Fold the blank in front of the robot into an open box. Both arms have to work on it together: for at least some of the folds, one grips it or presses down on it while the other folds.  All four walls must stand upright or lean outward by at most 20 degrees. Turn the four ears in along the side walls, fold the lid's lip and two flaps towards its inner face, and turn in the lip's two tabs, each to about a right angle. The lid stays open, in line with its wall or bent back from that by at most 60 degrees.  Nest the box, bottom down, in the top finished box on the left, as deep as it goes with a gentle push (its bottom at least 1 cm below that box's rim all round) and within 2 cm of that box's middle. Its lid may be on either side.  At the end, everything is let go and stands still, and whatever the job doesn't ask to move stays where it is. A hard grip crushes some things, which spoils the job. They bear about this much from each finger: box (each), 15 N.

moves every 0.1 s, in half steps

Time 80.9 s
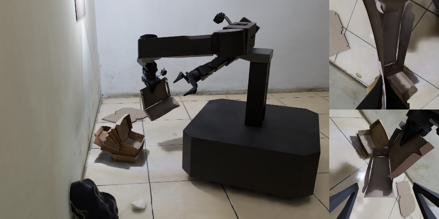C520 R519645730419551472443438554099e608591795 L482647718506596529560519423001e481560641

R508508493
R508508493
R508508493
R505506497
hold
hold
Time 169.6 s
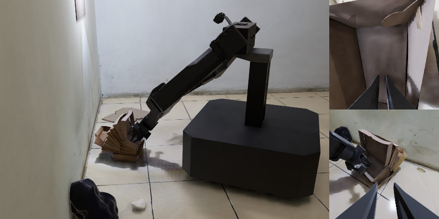C520 R480674721424533444440497580028e575616775 L454705679442578522576562481012e494612615

hold
hold
hold
hold
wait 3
L515476497501496498500
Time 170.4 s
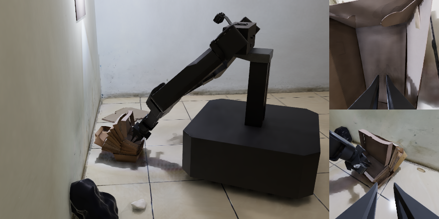C520 R480674721424533444440497580028e575616775 L455705678442579521576562481012e494612613

L531454494501492498500
L549424503507498498500
L557406515507502498500
L568398521507504498500
L564390526509504502500
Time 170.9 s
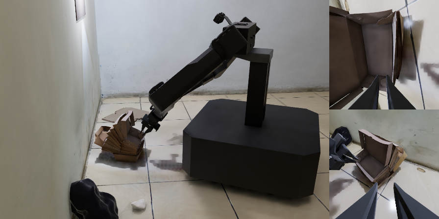C520 R480674721424533444440497580028e575616775 L469690674443580517578560483012e493608602

L552412524509504502500
L541436520507506501500e500492477
L513460516506504502500e502498488
L498478509506500502500
L496496502
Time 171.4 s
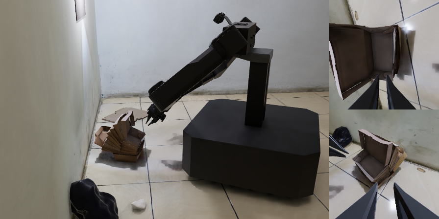C520 R480674721424533444440497580028e575615775 L475679677443579521578561484012e492605598

hold
hold
hold
R509496508 L488510508497498503500
R517492514 L477520515495496503500
R531488525 L466540529495494503500
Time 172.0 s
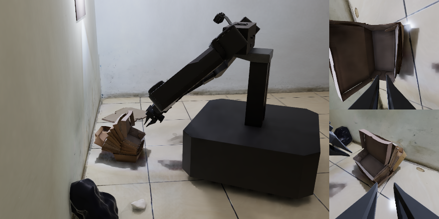C520 R482674723424533444440497580028e577615776 L472681678441578518577562484012e492606600

R537484530 L464550545496494502500
R526486519 L475538531497494500500
R525484517 L476542524
R527480517 L473554527498496496500
R526484516 L477546522495496496500
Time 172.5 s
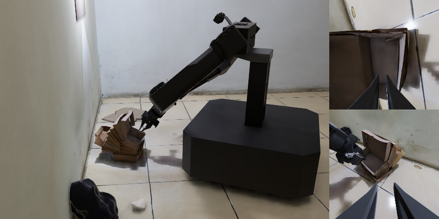C520 R489671729424533444440497580028e584612781 L465692684440578516577562484012e493610611

R519490518 L482540529498496496495
R514490508 L478542524500496497495
R512488504 L472544519498494499500
R509494508 L486530514
R505494504 L491524511500498497500
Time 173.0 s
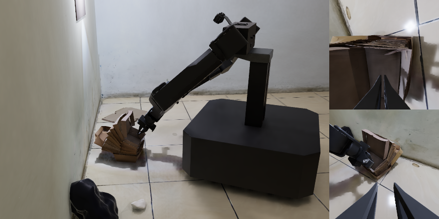C520 R492670732424533445440496580028e587610783 L461699689441579515578561484004e495613620

R503496497 L493524515502500494500
R501496498 L496524517
L499518517503500497500
L502514517e510512513
L504510514504502495500
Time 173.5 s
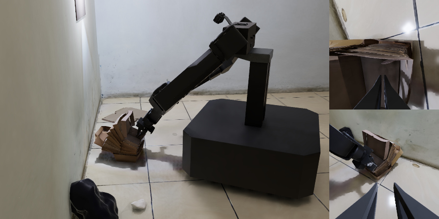C520 R492670732424533444440497580028e587610783 L460704691444581517579559484004e496615624

L508506519507504495500
L510500523508504496500
L509500520507504498500
L509502515
L507502511
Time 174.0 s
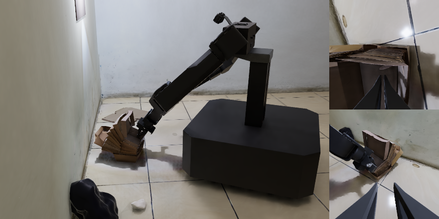C520 R492669732424533444440497580028e588610783 L461704693446581522580558484004e497615623

L504500511
L504500511
L504500511
L504500508
L502500507
L500500500
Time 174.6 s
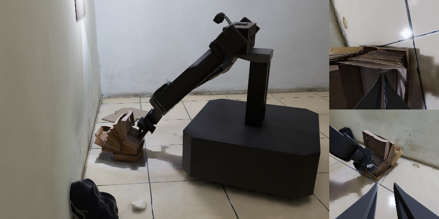C520 R492669732424533444440497580028e588610783 L462704694446581523580558484004e497616624

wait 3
L502500507
L503502513
L503502515
L505500517
L501502514
L501502508
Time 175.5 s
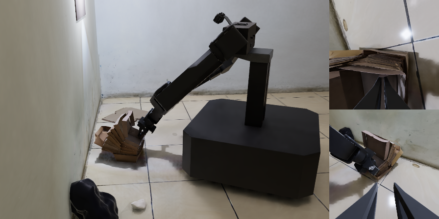C520 R492669732424533444440497580028e588610783 L462705697446581522580558484004e498616627

L502500510
L504500514
L503500513
L504498511
L503498505
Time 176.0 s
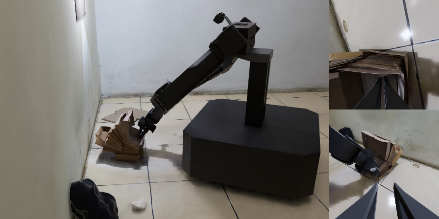C520 R492669732424533444440497580028e588610783 L462705698445581522580558484004e498616628

L502498504
L502498504
L502498504
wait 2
L501492496
L504488488
R499504482497500500500 L511472483
R500510462493498499500 L514460476
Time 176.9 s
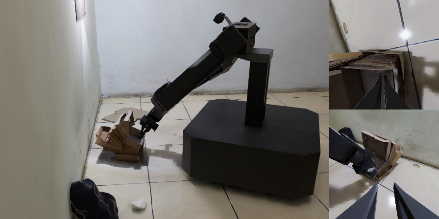C520 R493670731424533444440498580028e587610783 L466702698446581522580557483004e498616625

R496518445491502495500 L517448463502498504500
R486524437491506492500 L524442458502500507500
R487518446491506495500 L523450465
R481522456492510491500 L523456459502502504500
R475528464494516488500 L523456449501500506500
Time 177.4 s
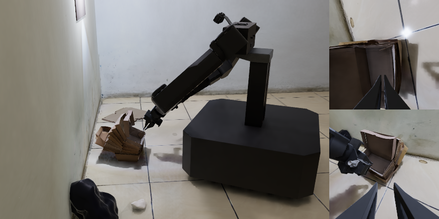C520 R490675721422534448447507584028e585617777 L471691690443579522579560486004e495613612

R475524467495514491500 L520464449
R479528465493514489500 L521472440499500504505
R475536474496520486500 L527472435501500506505e509494428
R476532476497516487500 L529480439e511494432
R475534470497516487500 L524482432499500502500
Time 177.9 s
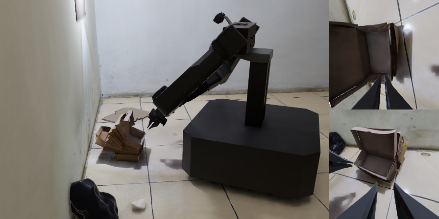C520 R484680713419540457460515590028e581624769 L477684677441578521577562486007e496611597

R471538479497520485500 L517470434501500506500
R475534477496516489500 L518474440
R473536470496518486500 L516484439497500503500
R469544472497524482500 L516484449
R476532476497516487500 L515492463
